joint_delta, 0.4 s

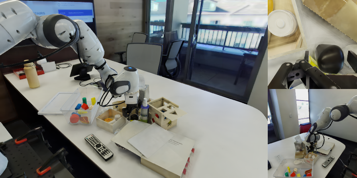R joints 4 65 -7 -85 27 155 74, 703 -34 38, 13 9 -99, 98 -14 12, 72. Camera 41 -599 649, 69 58 -43, 64 -77 -1

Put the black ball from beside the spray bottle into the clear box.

R493518503522502497499499
